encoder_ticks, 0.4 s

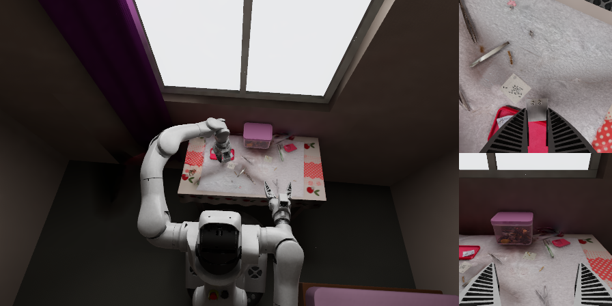R joints -128 3 9 -163 5 -17 5, 333 -267 169, 92 -2 -39, -2 -100 1, 119. L joints -55 11 134 -75 -18 -16 -55, 519 32 51, 0 0 -100, -36 93 0, 27. Camera -126 -44 1389, 46 3 -89, 4 -100 -1
591,2083,2147,196,2110,1849,2108,119,1423,2178,3576,1195,1840,1861,1425,27

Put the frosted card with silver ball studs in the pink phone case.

591,2083,2147,196,2110,1849,2108,119,1495,2099,3538,1435,1813,1768,1342,17
